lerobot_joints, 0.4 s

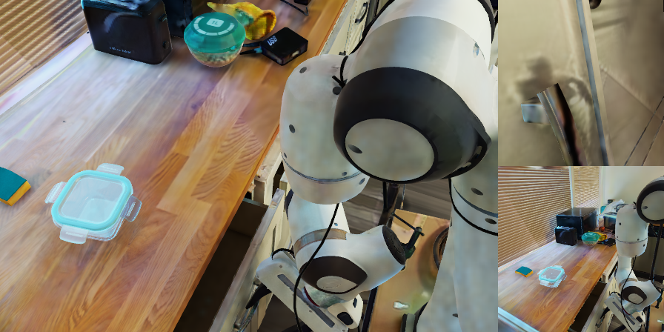R joints 9 17 -16 -167 149 137 -11, 299 5 31, 56 26 -79, -83 22 -51, 85. Camera 207 363 928, 22 -62 -75, -94 -34 0
{"j1.pos": 9.4, "j2.pos": 17.0, "j3.pos": -15.6, "j4.pos": -167.4, "j5.pos": 149.0, "j6.pos": 136.7, "j7.pos": -10.7, "grip.pos": 100}

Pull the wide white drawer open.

{"j1.pos": 2.1, "j2.pos": -2.7, "j3.pos": -21.6, "j4.pos": -170.3, "j5.pos": 98.6, "j6.pos": 155.2, "j7.pos": 26.3, "grip.pos": 100}
